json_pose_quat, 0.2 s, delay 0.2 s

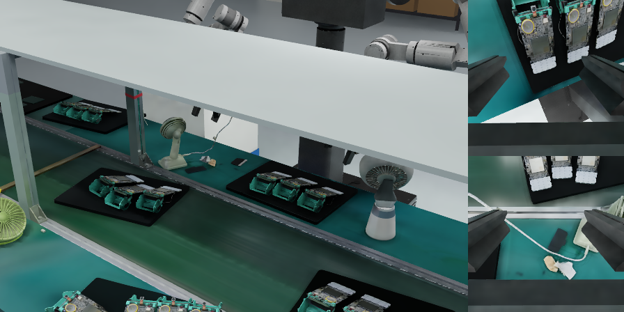R 400 -211 204, 60 0 -80, 0 -100 0, 73. L 328 256 175, -2 -27 -96, -29 -92 26, 72. Camera 1783 984 934, -71 -55 -43, -61 79 0
{"right": {"position": [0.400, -0.211, 0.204], "rotation": [0.001, -0.949, 0.000, -0.315], "gripper": 0.073}, "left": {"position": [0.328, 0.256, 0.175], "rotation": [0.135, 0.980, -0.145, 0.008], "gripper": 0.072}}

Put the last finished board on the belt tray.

{"done": true}
